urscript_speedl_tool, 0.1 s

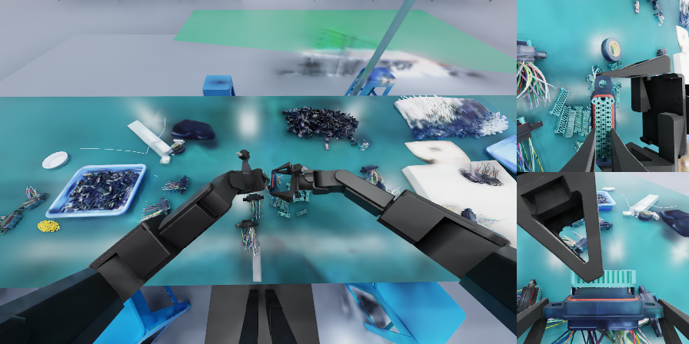R 62 493 240, -96 25 13, 13 -1 99, 93. L 30 469 233, 66 65 36, 73 -68 -10, 12. Base. Camera 628, 0 87 50, 100 0 0

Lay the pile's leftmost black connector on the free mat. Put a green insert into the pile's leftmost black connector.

speedl(in_tool([0.000, 0.000, 0.000, 0.00, 0.00, 0.00]), a=5) # right
rq_move(124) # right
speedl(in_tool([-0.004, 0.011, 0.007, 0.00, 0.00, 0.00]), a=5) # left
rq_move(255) # left
set_base([0.000, 0.000, 0.00])
